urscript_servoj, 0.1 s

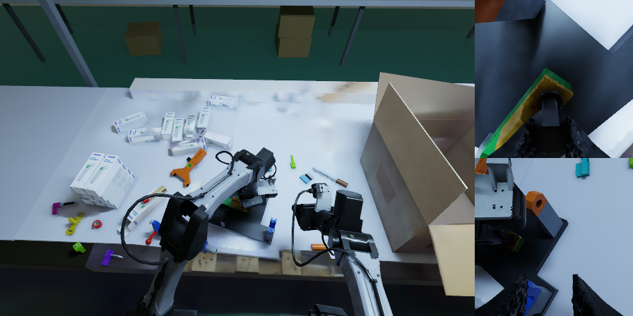R joints -6 60 43 -28 -30 -1, 303 -180 185, 67 42 -61, 26 -90 -34, 33. L joints -36 127 114 -75 -2 35, 362 -21 98, 5 1 -100, -94 -33 -5, 23. Camera -53 -8 872, 62 3 -78, 4 -100 -1
servoj([-0.1131, 1.0397, 0.7536, -0.4959, -0.5215, -0.0165]) # right
rq_move(164) # right
servoj([-0.6304, 2.2163, 1.9926, -1.3031, -0.0394, 0.6033]) # left
rq_move(191) # left

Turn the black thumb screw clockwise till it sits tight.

rq_move(166) # right
servoj([-0.6295, 2.2084, 1.9792, -1.2801, -0.0348, 0.6155]) # left
rq_move(255) # left
